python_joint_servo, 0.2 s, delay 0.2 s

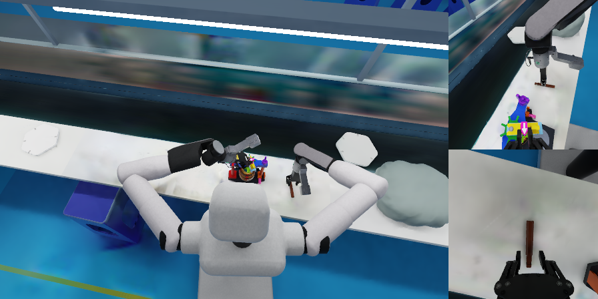R joints 93 55 -126 -90 -28 -55 48, 346 -300 55, -18 -2 -98, -7 100 0, 33. L joints -86 43 85 -120 -90 52 6, 373 -48 283, 24 -60 -76, -95 -31 -6, 11. Camera -113 34 1297, 47 3 -88, 2 -100 -2
right.servo_j([1.621, 0.956, -2.191, -1.578, -0.492, -0.954, 0.837])
right.gripper.move(0.033)
left.servo_j([-1.499, 0.748, 1.491, -2.088, -1.579, 0.911, 0.110])
left.gripper.move(0.011)

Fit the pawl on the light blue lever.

right.gripper.move(0.034)
left.servo_j([-1.538, 0.749, 1.564, -2.088, -1.580, 0.860, 0.106])
left.gripper.move(0.000)
